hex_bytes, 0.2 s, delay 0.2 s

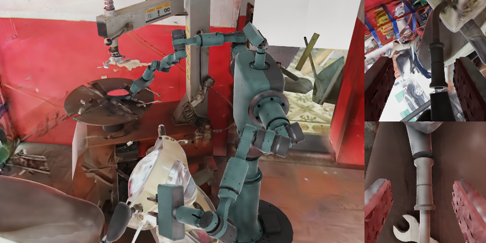R -278 1262 2147, -44 85 31, 57 0 82, 36. L -96 950 919, -59 48 65, 3 82 -58, 36. Camera 1334, 0 56 83, 100 0 0

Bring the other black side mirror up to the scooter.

7F87E5894800800800969800800800800800800955
